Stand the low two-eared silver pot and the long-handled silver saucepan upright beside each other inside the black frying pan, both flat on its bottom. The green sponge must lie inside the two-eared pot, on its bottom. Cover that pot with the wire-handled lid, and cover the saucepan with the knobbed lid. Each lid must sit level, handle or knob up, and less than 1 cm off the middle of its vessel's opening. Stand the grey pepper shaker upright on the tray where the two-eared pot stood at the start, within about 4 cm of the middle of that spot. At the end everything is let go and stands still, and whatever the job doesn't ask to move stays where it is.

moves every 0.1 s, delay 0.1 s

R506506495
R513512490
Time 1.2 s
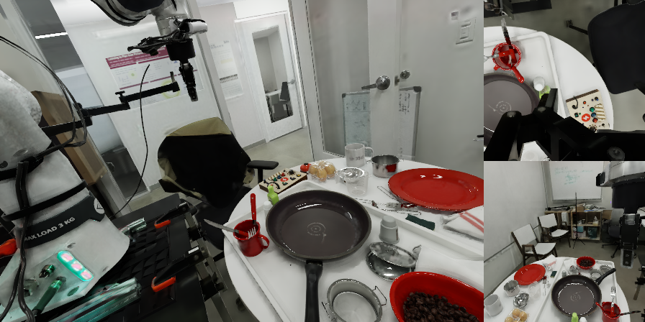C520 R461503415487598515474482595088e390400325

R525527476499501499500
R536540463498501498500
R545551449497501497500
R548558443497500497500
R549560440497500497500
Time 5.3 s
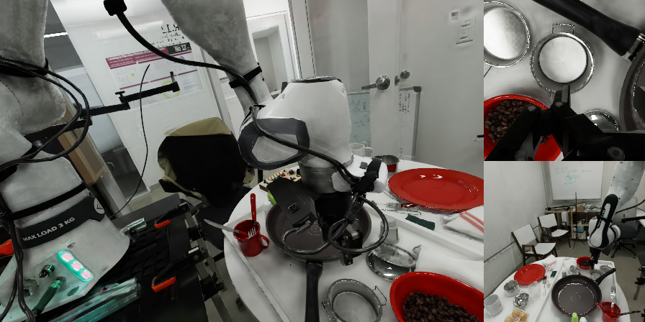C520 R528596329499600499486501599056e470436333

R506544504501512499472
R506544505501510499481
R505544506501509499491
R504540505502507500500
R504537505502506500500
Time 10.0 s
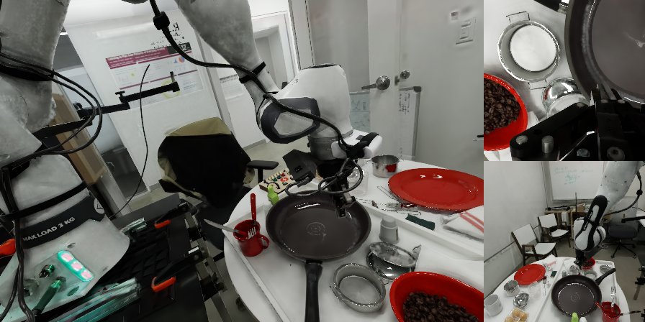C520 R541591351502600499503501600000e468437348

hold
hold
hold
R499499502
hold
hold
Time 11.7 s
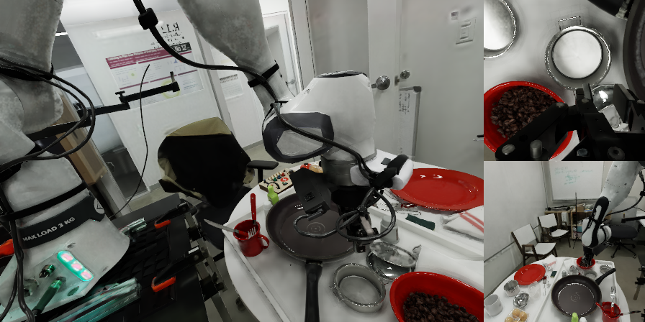C520 R538596326501600500505500600028e472439335

R491521464
R493517478
R496512491
R498509498
R499507501
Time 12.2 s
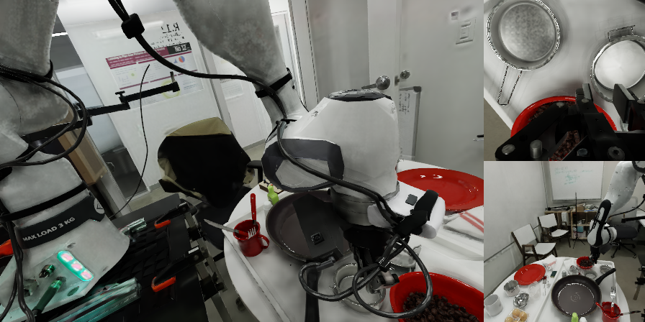C520 R536601315500600500505500600028e474442327

R499506501
R499506500
R499505499
R500503498
R501501499
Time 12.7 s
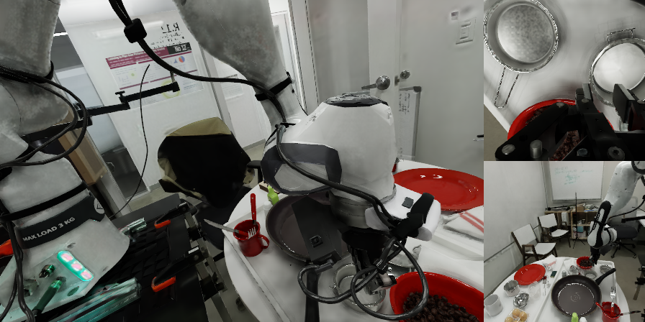C520 R535602315500600500505500600028e474443327

R502500499
R503499499
R502499499
hold
hold
hold
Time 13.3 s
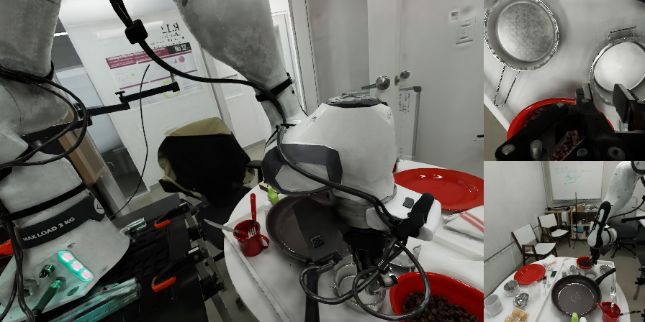C520 R536603315501600500504500600028e476445327

hold
R502509498
R504518498500499501500
R504532498
R503544497500497501500
R502545498
R503542498
R504531499
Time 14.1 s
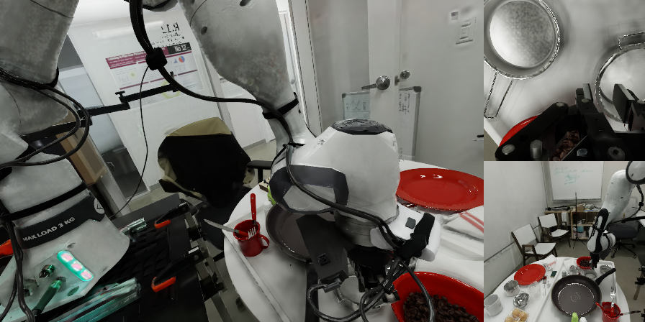C520 R535614315499600499502501600028e478452327

R505521501
R504512502
R503506503
R502503503
R502501503
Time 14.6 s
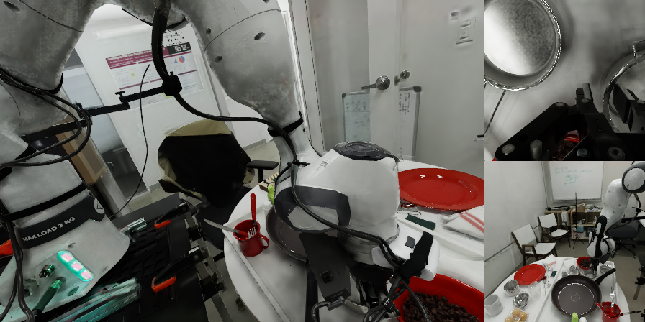C520 R535620314499600498501502600028e481458327

R502500503
R502500503
R501500502
hold
hold
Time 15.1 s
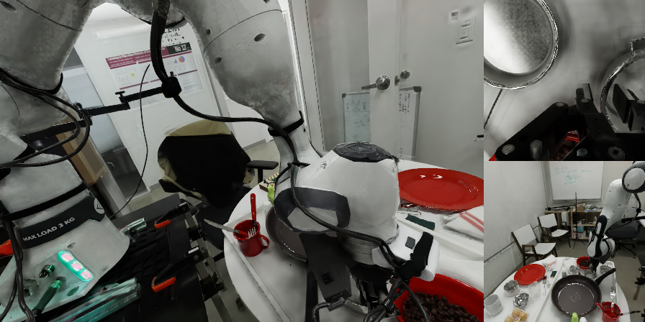C520 R536620315500600500501500600028e481458326

hold
hold
hold
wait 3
R500500500500500500472
R500500500500500500472
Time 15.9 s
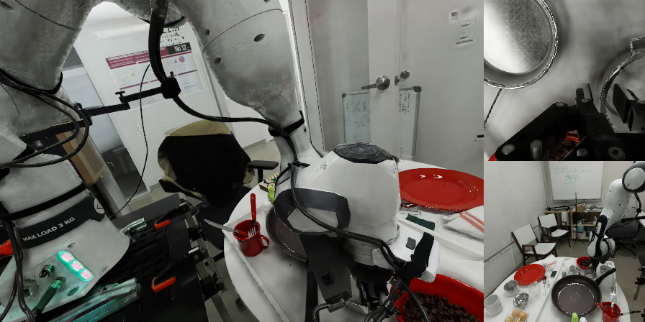C520 R536620315500600500501500600025e481459325

R500500500500500500475
R500500500500500500484
R499500500500500500491
R499500500500500500492
R499500500500500500492
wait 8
R494490500
R490480499
R488460499
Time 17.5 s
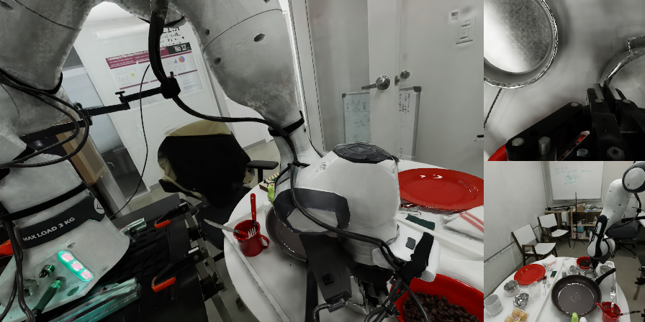C520 R536620315500600500501500600008e480456325

R489440499
R493431503
R495430507
R495439525501500503492
R495450542501500503492
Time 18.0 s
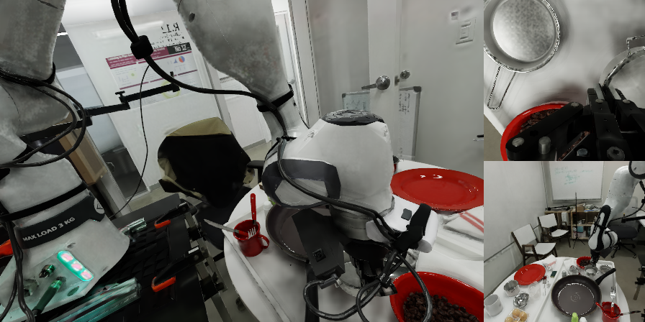C520 R536601318503600501499499600007e475444329

R498464564501501503492
R500474580501503503492
R502485589501504503492
R504491591501504503492
R506500589501504503492
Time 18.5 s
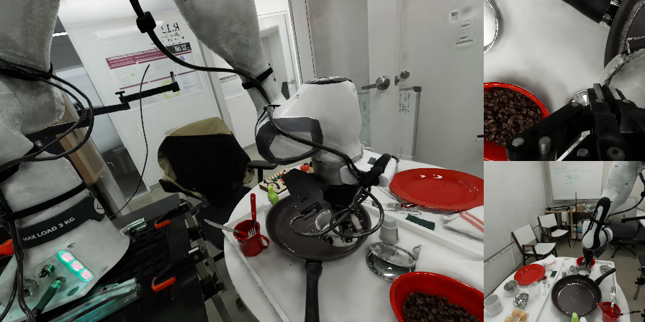C520 R537595348502600503497497600007e471440341

R510508587501505503492
R512523579501505502492
R513537573501505502492
R512547556500505502492
R511552542500505502492
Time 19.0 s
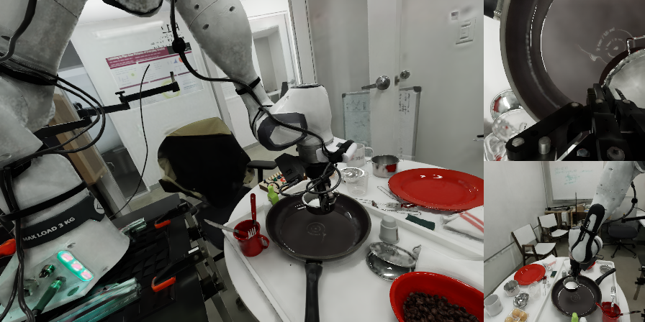C520 R537601374502600505497495600007e471446354

R511549524500505502492
R511544512501504501492
R511533506501504501492
R511523505501504500492
R510513505501504500492
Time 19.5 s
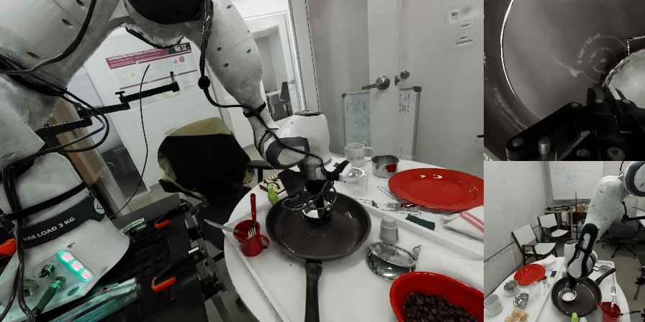C520 R537618379499600503498496600007e474459359

R508507506501504499492
R508503506502504500492
R506501505501504500492
R506501505501504500492
R506501505501504500492
R506501505501504500492
R506501505501504500492
R505501505501504500492
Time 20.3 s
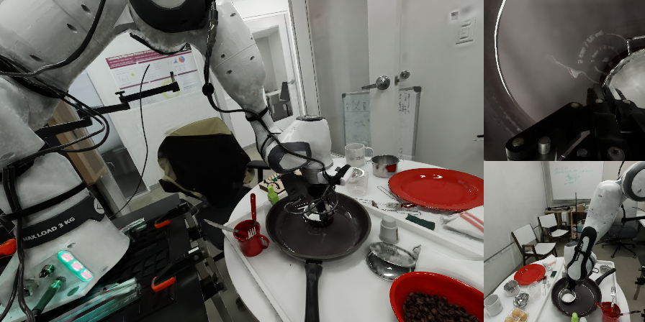C520 R539618379500600504500496600007e475461359

R503501503
R501501502
hold
hold
hold
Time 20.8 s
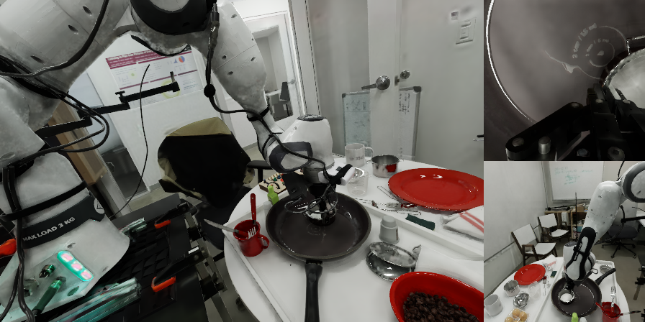C520 R540618380501600505502495600007e475462359

R498501500
R498501500500499501522
R498501500500499501522
R498501499500499501521
R500499499500499500512
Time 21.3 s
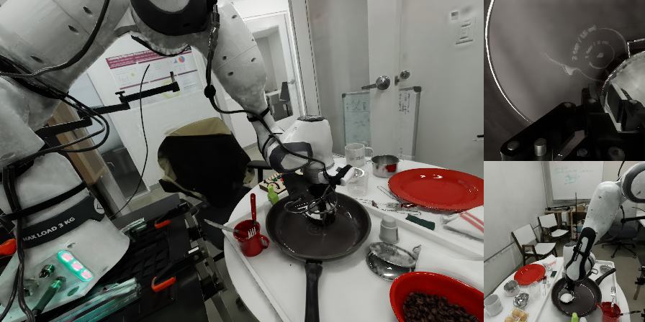C520 R539619380500600505502495600028e475462359

R499489499
R497479498
R496471496
R495464494
R490464482
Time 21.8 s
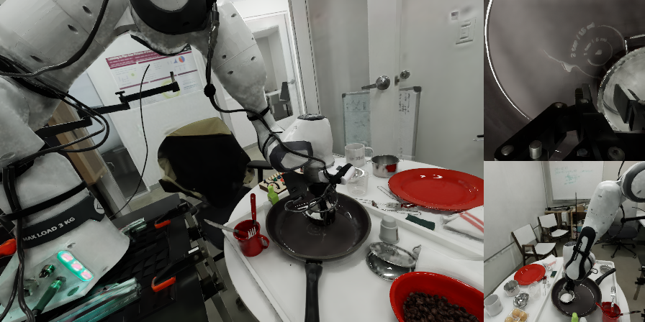C520 R540616381501600505502495600030e475460358

R486467471
R479473449498497501500
R475479432498496501500
R472482419498495501500
R472483413498494499500
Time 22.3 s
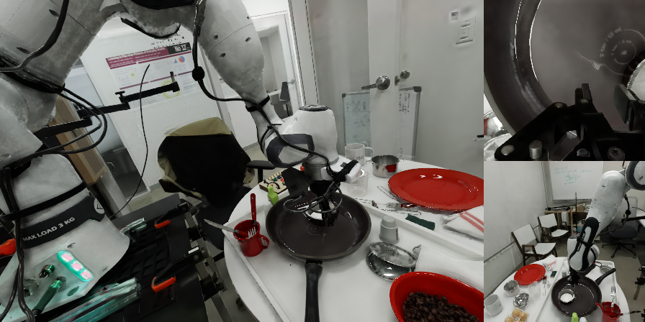C520 R537611365499600504503496600030e475453351

R471482413498493499500
R470482415498493498500
R470481418498493498500
R470482418498493498500
R471483422499492498500
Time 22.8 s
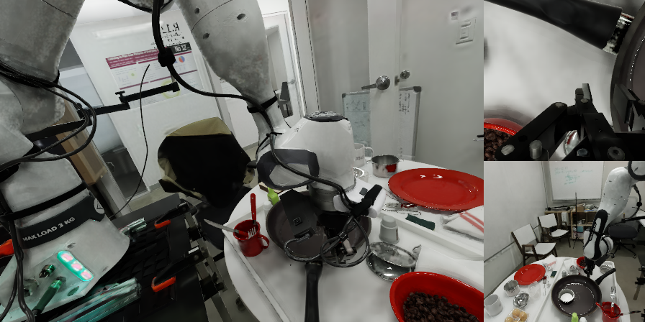C520 R530610332498600502499498600029e476448334

R474483426499492498500
R477483438499493498500
R481483448499494498500
R486484465499494497500
R490485477499494497500
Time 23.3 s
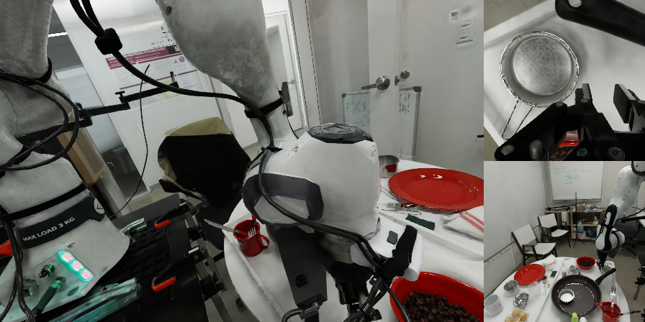C520 R523608306498600501496499600029e475445319

R492487490499495497500
R494488498499495498500
R494488501499496498500
R495488502499496498500
R495488501499496498500
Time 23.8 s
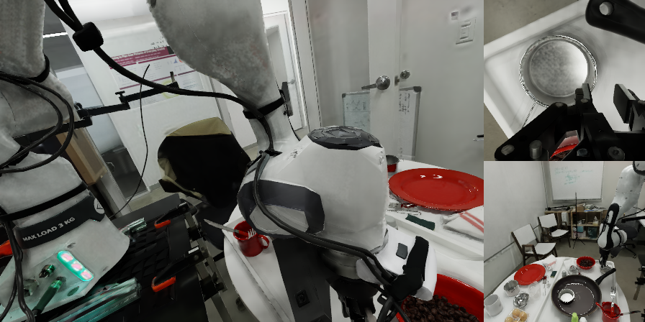C520 R523608304498600501495499600029e474444316

R494488500498496498500
R494489500499497498500
R494492500
R496496500
hold
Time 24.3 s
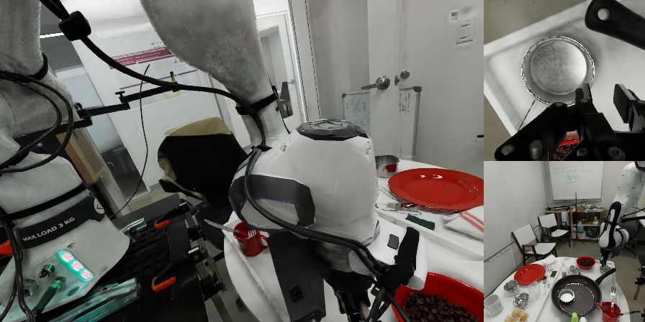C520 R521605304500600500492500600029e473442316

hold
R502502499
R502503499
R502503499
R502503499
R502503499
R502503499
R502503499
R502503500
R502503500
R502503500
R502502500
R502502500
hold
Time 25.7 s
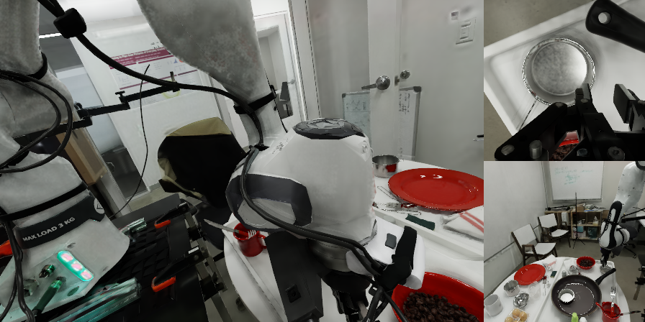C520 R521605304500600500492500600029e472441316

hold
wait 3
R501508500
R503517499
R503531499
R503544499
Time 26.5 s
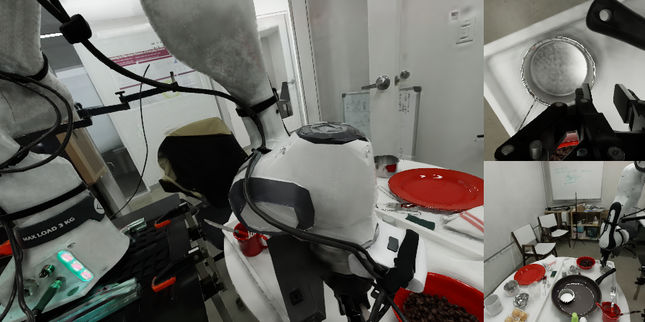C520 R522608304500600500492500600029e474445315

R502545499
R501542499
R502531499
R503521499
R503512500
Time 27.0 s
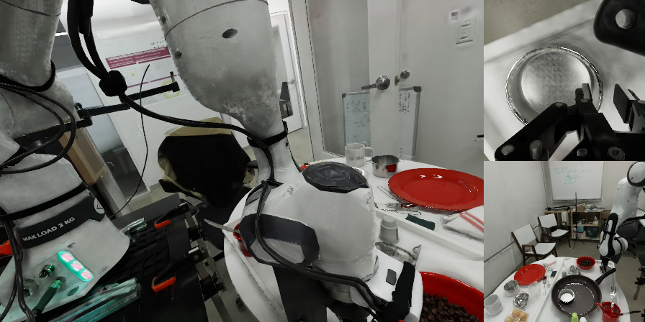C520 R521622304499600500492500600029e478455314

R502506500
R501502500
hold
hold
hold
R500500499499500500470
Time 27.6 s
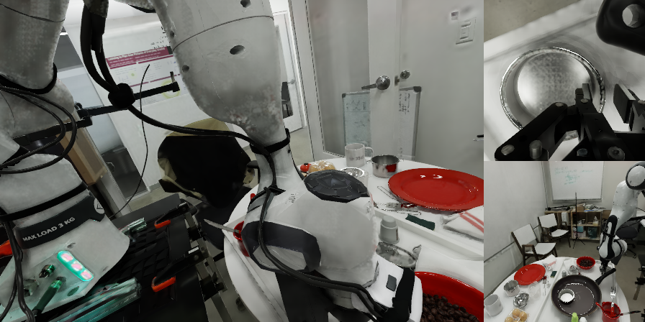C520 R521623304500600500492500600029e479457314

R500500499499500500470
R500500499500500500474
R500500499500500500483
R500500499500500500492
R499500500500500500493
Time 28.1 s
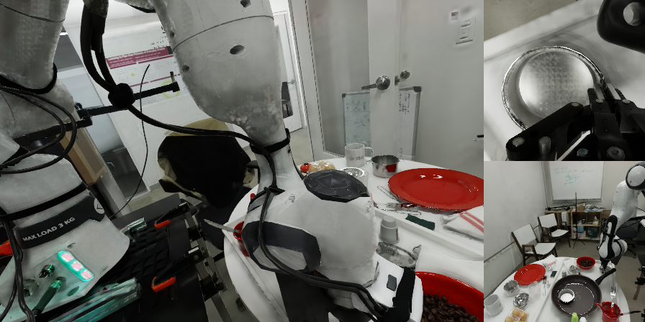C520 R522622304500600500492500600007e479456314

R499500500500500500493
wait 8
R497491500500499500493
R495481501
R495461507499496500493
R495443514499494501493
R496433526499492501493
R494430536498490501493
R489439556498488502493
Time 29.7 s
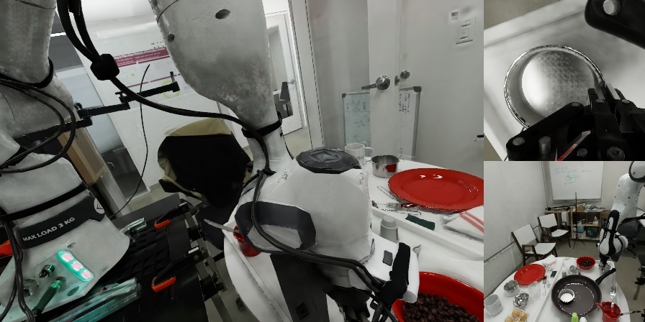C520 R524609310503600500483501599006e475447320

R485450570497487503493
R484465581497486503493
R486476586496488503493
R486486587496489502493
R487493585496489502493
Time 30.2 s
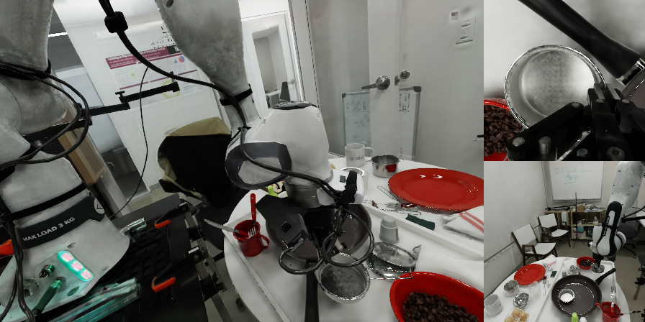C520 R521601338503600499465502594006e470438336

R488502583496489502493
R489510580496489501493
R493522573495490501493
R497533568495491500493
R500539552496494500493
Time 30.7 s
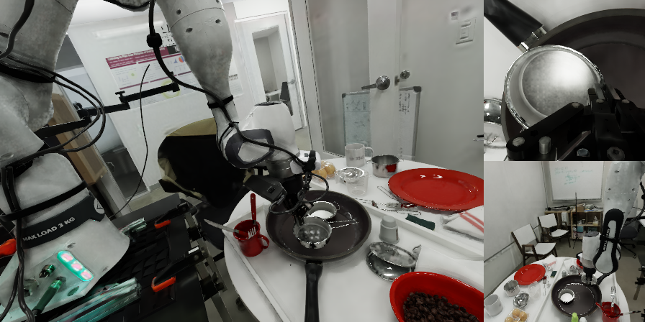C520 R516604370504600498449504586006e467441356

R503542539496496500493
R506540520497499500493
R509537507497501500493
R510529501498502499493
R510521500498502499493
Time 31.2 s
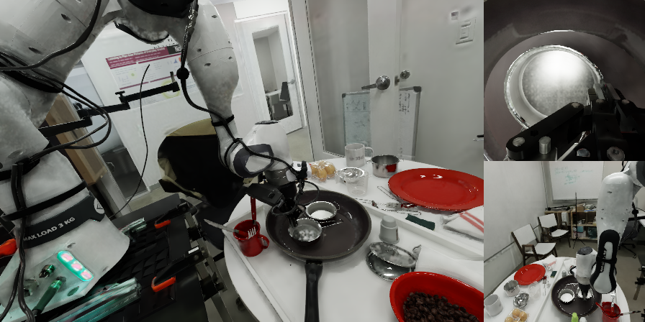C520 R514618380502600496444505583006e468453366

R508513501499502498493
R506507501499502498493
R506502501499503498493
R505501501499503499493
R504501501499503499493
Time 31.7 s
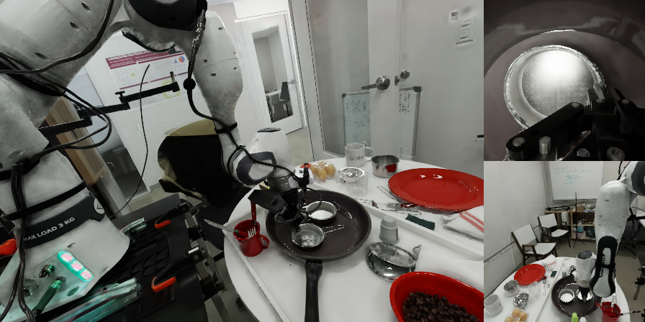C520 R515621379503600495444505583006e470457367

R504501501499503499493
R504501501499503499493
R504501501
R503501501
R502501501
hold
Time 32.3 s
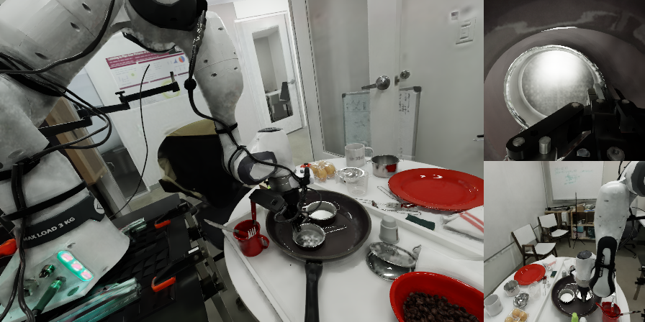C520 R516621380504600495446506584006e470457367

hold
hold
hold
hold
hold
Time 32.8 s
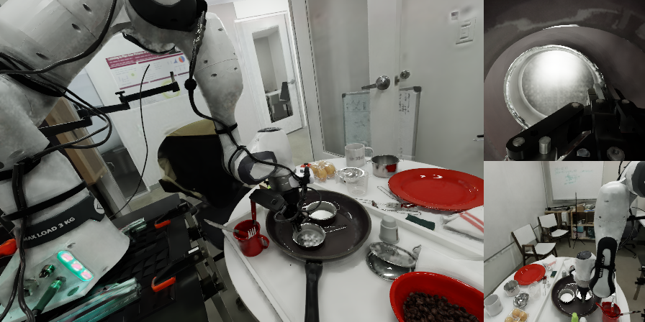C520 R516621380504600495446507584006e469457368

hold
R499501500500500501521
R499501500500500501521
R499501500500500501520
R499499500500500501511
R499497501
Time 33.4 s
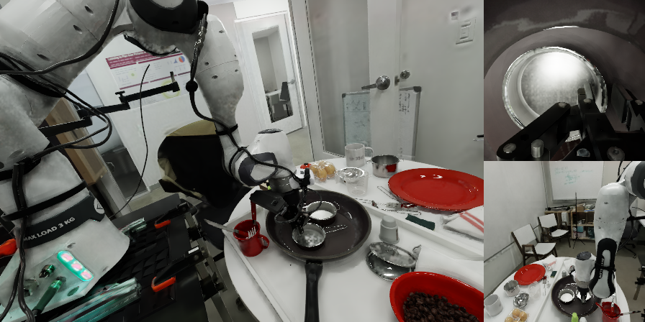C520 R516623379504600494446507584027e470458368

R500495501
R500495501
R499496500
R499496500
R498496500
R498496500
R498496500
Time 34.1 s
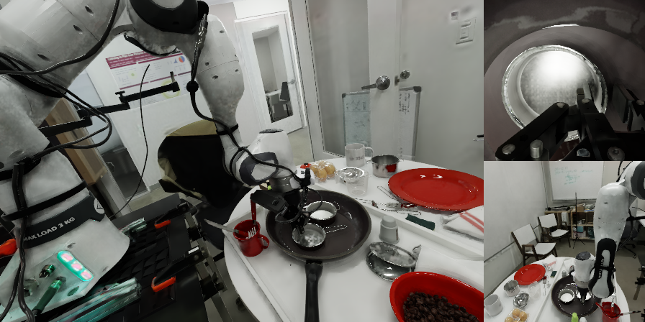C520 R516622380503600494446507584027e470458368

R498497499
R497498499
R495490498
R493483497
R496475497
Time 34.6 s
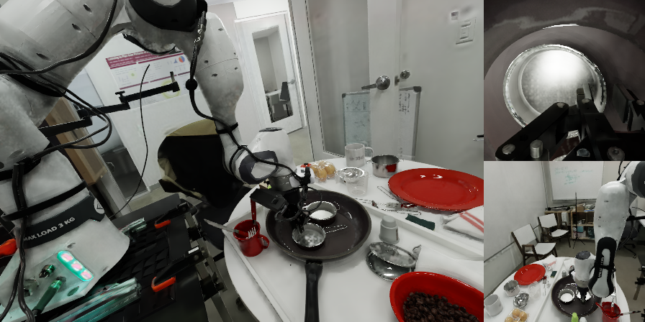C520 R515620380503600494446507584027e469455367

R499469497
R511470494500502500500
R521473490500504500500
R541478482501508500500
R557482475501512501500
